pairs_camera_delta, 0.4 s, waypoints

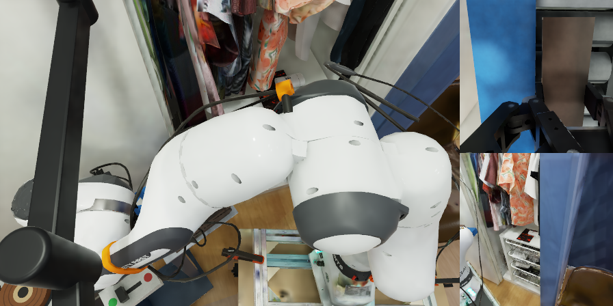R -302 229 781, 2 47 88, 60 70 -38, 45. Camera 968, 0 -45 -89

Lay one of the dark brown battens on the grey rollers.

position x=-4 y=-1 z=+5 rotation rx=+0.8 ry=-1.0 rz=+1.1 grip=-40
